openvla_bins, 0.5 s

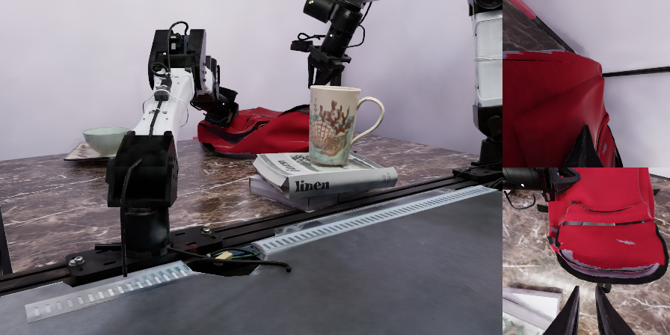R 159 -205 1106, -35 78 52, 68 -17 71, 23. L -47 -152 1275, 41 13 90, 34 -94 -2, 0. Camera 269, -1 -97 -25

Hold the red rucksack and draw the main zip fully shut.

128 128 116 128 122 128 66 128 128 128 128 128 128 0
